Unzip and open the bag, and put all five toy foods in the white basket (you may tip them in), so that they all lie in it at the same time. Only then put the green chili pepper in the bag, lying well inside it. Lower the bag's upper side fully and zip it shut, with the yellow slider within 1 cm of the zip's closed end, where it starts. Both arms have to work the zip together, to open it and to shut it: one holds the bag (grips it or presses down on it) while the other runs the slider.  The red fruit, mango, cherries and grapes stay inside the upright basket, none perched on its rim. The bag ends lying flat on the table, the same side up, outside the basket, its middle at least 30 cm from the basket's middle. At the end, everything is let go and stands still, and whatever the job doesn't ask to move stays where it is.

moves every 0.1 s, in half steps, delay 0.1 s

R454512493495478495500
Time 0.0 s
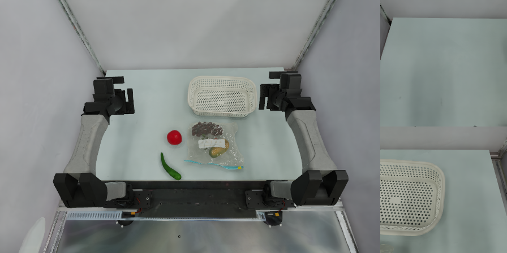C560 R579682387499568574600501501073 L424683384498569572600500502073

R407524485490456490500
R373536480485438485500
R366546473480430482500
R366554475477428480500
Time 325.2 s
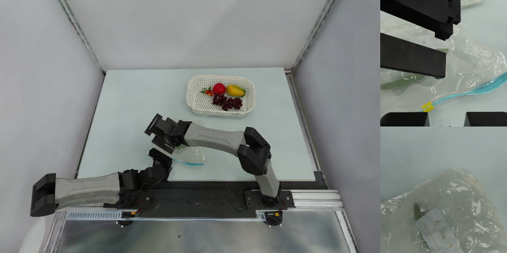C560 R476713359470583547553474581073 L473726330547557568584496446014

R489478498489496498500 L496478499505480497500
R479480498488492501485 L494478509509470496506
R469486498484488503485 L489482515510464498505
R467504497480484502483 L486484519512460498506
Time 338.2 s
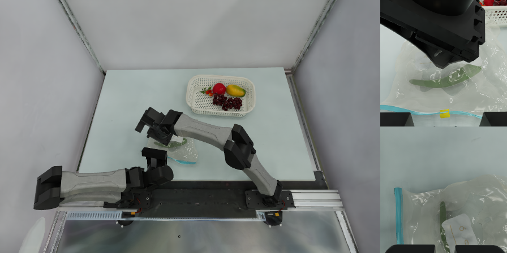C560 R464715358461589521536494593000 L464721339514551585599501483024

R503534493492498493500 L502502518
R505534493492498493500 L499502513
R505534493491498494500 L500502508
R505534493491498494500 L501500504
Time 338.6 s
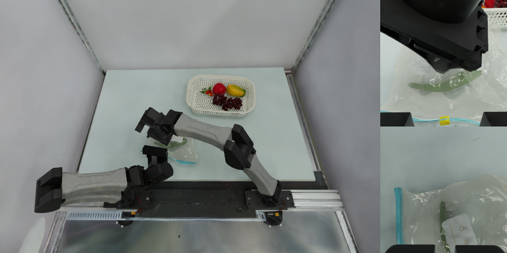C560 R464715358461589521536494593000 L464721341514551585599501483024

R503534493492498493500 L501500506
R503534493493498495500 L501498506
R505534493492498493500 L501500506
R505534493491498494500 L501500504
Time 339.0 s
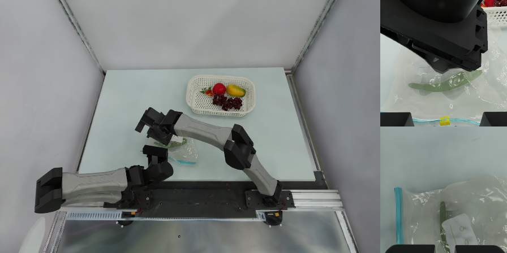C560 R464715358461589521536494593000 L464722341514551585599501483024

R505534493491498494500
R505534493492498493500
R503534493493498495500
R505534493492498493500
R505534493491498494500
R505534493492498493500
R505534493492498493500 L501498504
R505534493492498493500 L499498506
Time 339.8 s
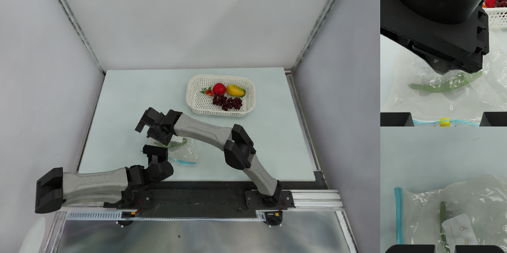C560 R464715358461589521536494593000 L464721341513551585599501484024

R505534495492498493500 L499498504
R505534495492498493500
R505534495492498493500
R505534493492498493500
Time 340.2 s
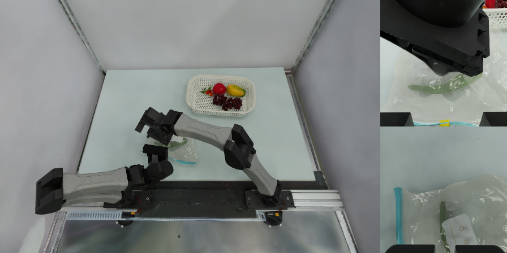C560 R464715358461589521536494593000 L464721342514551585599501484024

R505534493492498493500
R505534493492498493500
R505534493492498493500
R505534495491498494500
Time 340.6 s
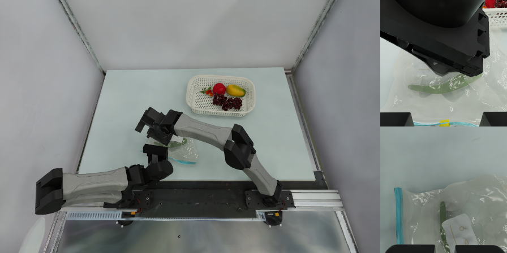C560 R464715358461589521536494593000 L464721342514552585599501483024

R505534495491498494500
R505534493492498493500
R505534493492498493500
R505534493492498493500
R505534493491498494500
R505534495491498494500 L498500502502500500494
R505534493492498493500 L498500502502500500494
R505534493492498493500 L496500503500498502494
R505534493491498494500 L495500505
R505534493491498494500 L495500503502498502494
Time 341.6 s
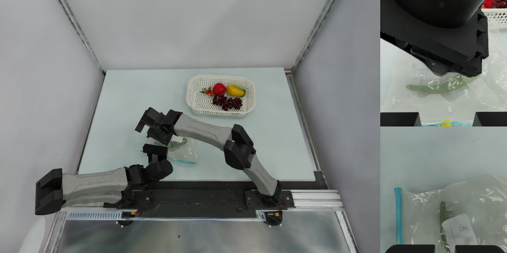C560 R464715358461589521536494593000 L465721342515552584598499483014

R505534493491498494500 L495500503
R505534493492498493500 L495500503
R505534493492498493500 L495500503
R505534493491498494500 L495500503
R505534493491498494500 L495500503
R505534493492498493500 L495500503
R505534493492498493500 L495500503
R505534493491498494500 L495500503
R505534493491498494500 L496500503
R505534493491498494500 L496500503500498502495
R505534493491498494500 L496500503
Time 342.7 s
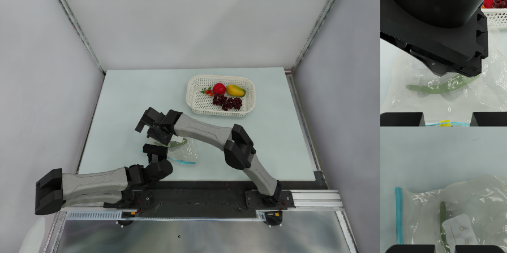C560 R464715358461589521536494593000 L465721342515552584598500483012

R505534493491498494500 L496500503
R505534493491498494500 L496498503
R505534493491498494500 L496500503
R505534493491498494500 L496500503
R505534493491498494500
R505534493491498494500
R505534493491498494500
R505534493491498494500
R505534493491498494500
R505534493491498494500
R505534493491498494500
R504534491491498494500
R505534493491498494500
R505534493491498494500
R504534491491498494500
R504534491491498494500
R503514493491498494500
R501496496491498494500
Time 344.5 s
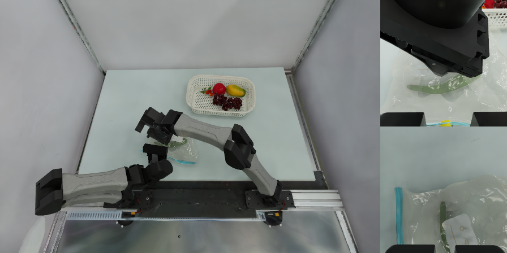C560 R464715358461590521536494593000 L465721342515552584599500483011

R498476498493498497500
R496458499494498499500
R489450506 L504498497
R477440515505500513500 L511500492498506498490
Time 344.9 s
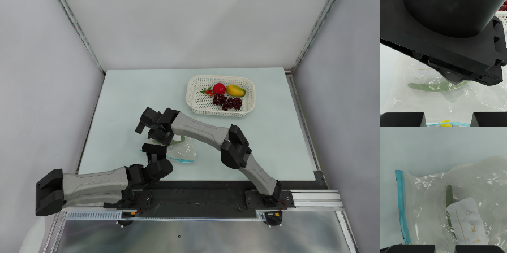C560 R467716355470594514535497594000 L463721343511550586599502487011

R475438518506500517500 L512502491495506497490
R477442517508500517500 L512502491495506497490
R482450510504500518500 L516502488495506497490
R485454505501500516500 L521502485495506497490
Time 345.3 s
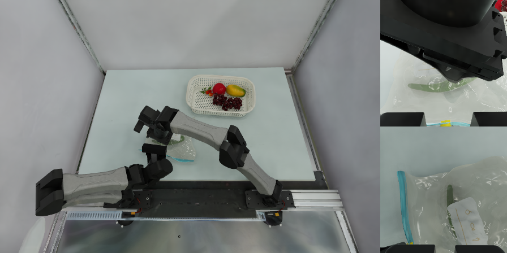C560 R466714355469594514535497594000 L463721343510550586599503486011

R487454499497500515500 L531500481497504496490
R490454492493500516500 L539496480498502492490
R494454489491500516500 L545486480500500490490
R493454487491500516500 L550478483501498485490
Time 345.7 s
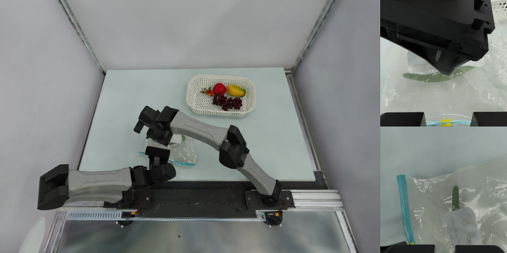C560 R466714353468594510534502594000 L464724340510552585598508484011

R497454484489500517500 L557476482501498484490
R498456482487502515500 L563474481500500482490
R500456480487502515500 L569472477499500478490
R500456480487502515500 L571472477499500476490
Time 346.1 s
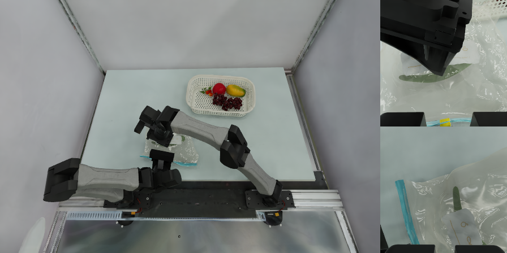C560 R466714350466594504533508594000 L467725337508552585598511484011

R499456484491500514500 L571474477499500476490
R497454495495502515500 L567476478499498478490
R496464501499502515500 L557476482500498480500
R495476505501502514500 L539480492501496484507
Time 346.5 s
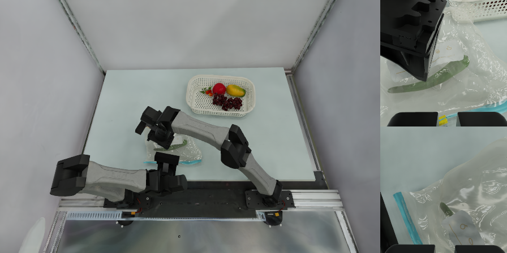C560 R467714348466594499533513594000 L473723334511552585598508483000

R495486507502502512500 L526484497501498485507
R500500500500500500500 L500500500500500500507
R500500500500500500500
hold
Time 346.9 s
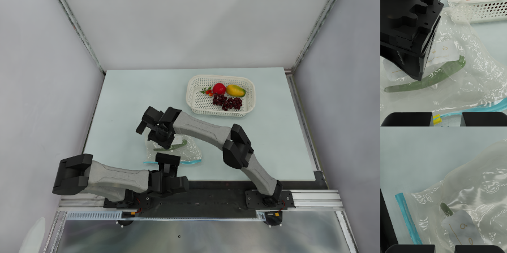C560 R467714347464593499532514594000 L474723334511552585599506484004

R497498505
R497498507
R497492507 L502496491500500498506
R497484505 L503494483500500498506
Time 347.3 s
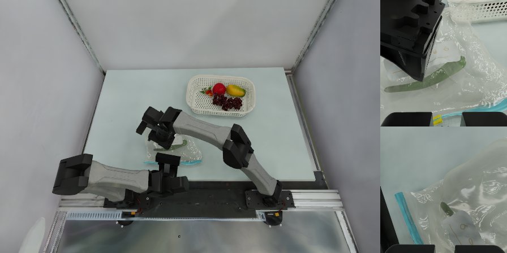C560 R467714347464593499532514594000 L474723334510552585598507484005

R495476503 L508490480501494494508
R495470505 L518484480501488487500
R491462508505500505500 L528478486502480479507
R490456510506502507500 L532476489502476473500
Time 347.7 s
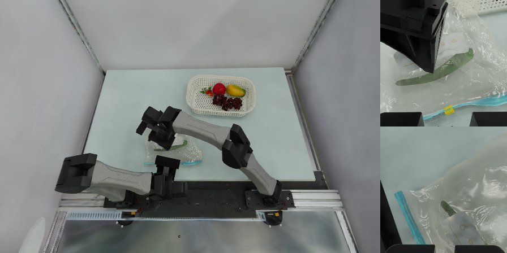C560 R468714347466594497533515593000 L470724331505552585598515485014

R486456511506502509500 L531480493502480473500
R484450513508502511500 L531484493502480473500
R484446513508500511500 L527484492503480477500
R482442514509500512500 L527484492501480477500
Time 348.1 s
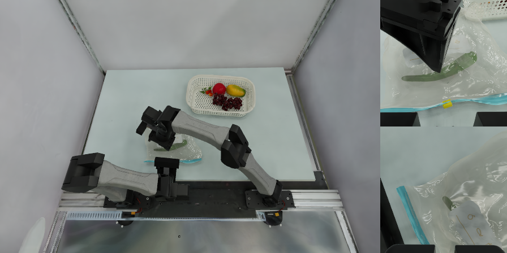C560 R469714346469595495533516593000 L470722330497551586599512496017

R481446516509502514500 L529484492503478475507
R482452514509502512500 L529484490503476475507
R486456511509502512500 L529488490501482475500
R484456512509500512500 L531492491501488475500
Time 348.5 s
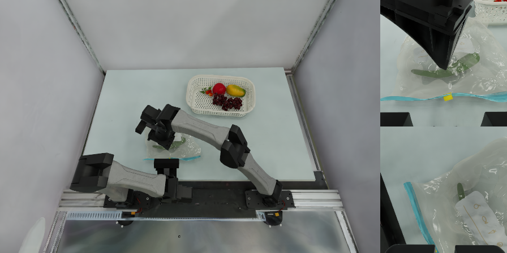C560 R468712346468595495533516593000 L470721329490549586599508507025

R484458513509502512500 L527494492498492482500
R484458513509502512500 L523494493499496486500
R488462511508502511500 L523494493498498488500
R491470508506500509500 L521494494498498490500
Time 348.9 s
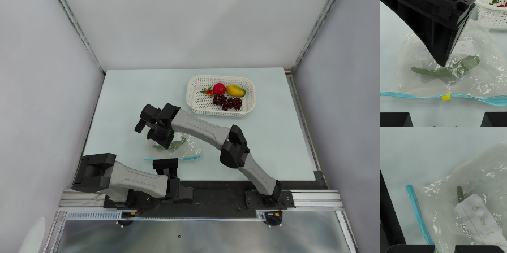C560 R467710347466594497533515593000 L471721329490549586600503509025

R495476505504500507500 L517496494498498492500
R497478505503500505500 L509500496
R496478503503500505500
R498480502
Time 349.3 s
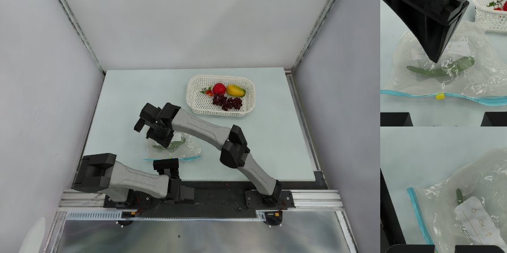C560 R466709348464593498532515593000 L474720328492550586599499510025

R502486500
R502488500
R502490500
R502494500
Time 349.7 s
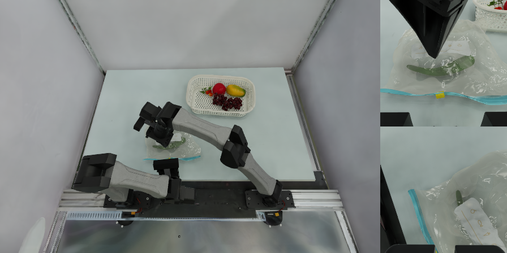C560 R466707348463593498532515594000 L474720328491550586599499510025

hold
R502506500
R502506500
R502506500
R502506500
R502506500
R502506500
R502506500
R502506500
R529500502486510509514
R558494504472518520508
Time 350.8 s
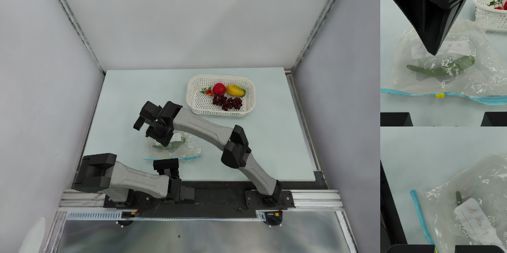C560 R466707348461592499532515593001 L474720328491550586599500510025

R584482503459526527509
R586464502452528535500
R578466490449526537512
R571476477445524538500
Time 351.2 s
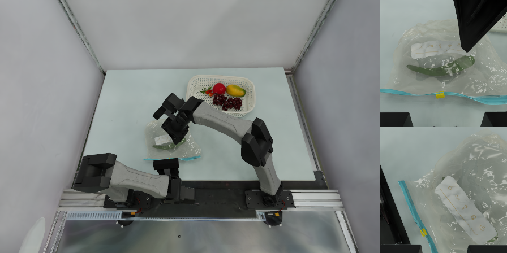C560 R482705353447584491544536582012 L474720328491550586599500510025

R568490471443522539509
R566496472443522539506
R566500472443522539510
R563500470443522541507
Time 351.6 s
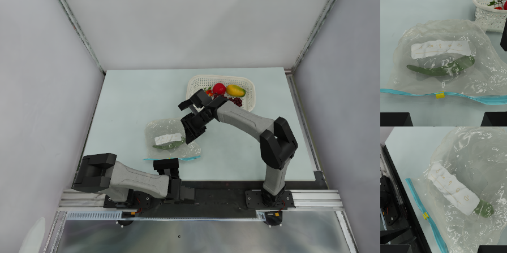C560 R495706352429569483546562563023 L474720328491550586599500510025

R563500470443522541510
R565500470443522541506
R560502473444522543510
R556504474444522543507
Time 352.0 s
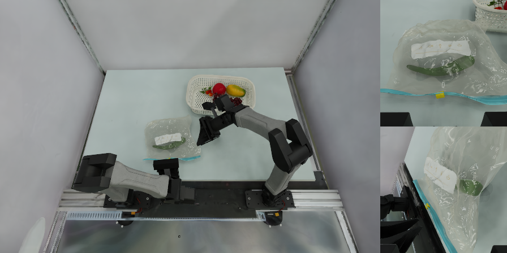C560 R506710352414549483539583539035 L474720328491550586599500510025

R537508474447516538506
R525512472452512533500
R505518476454510526500
R497536476451508521500
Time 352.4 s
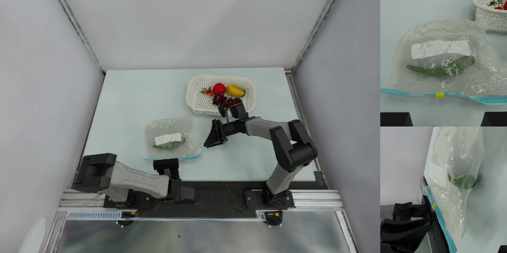C560 R511712352405528487524593526039 L474720328491550586599500510025

R491552475446508515500
R490560473441510510500
R496544470444506504500
R500526471448502497500
